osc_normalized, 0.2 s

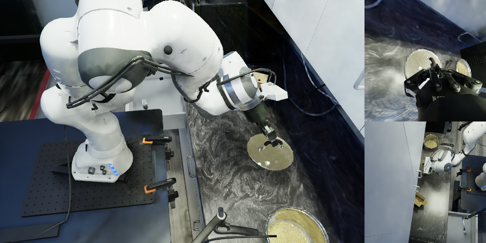R 568 -72 153, 50 -41 -76, -5 -90 44, 13. Camera 189 -567 869, 8 66 -75, 99 -13 0

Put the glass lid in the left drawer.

[-0.183, 0.546, -0.110, 0.010, 0.016, 0.304, 1.00]
